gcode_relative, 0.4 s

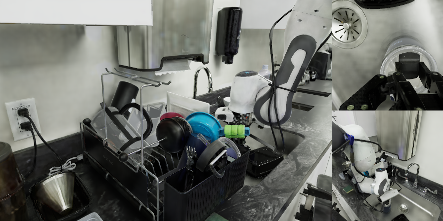R 467 -207 119, 6 -8 -99, -83 54 -9, 30. Camera 244 572 594, 54 -77 -34, -82 -58 0

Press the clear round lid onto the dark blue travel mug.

G91 G1 X1.5 Y-1.5 Z-5.5 A1.1 B4.0 C0.1 S20.0
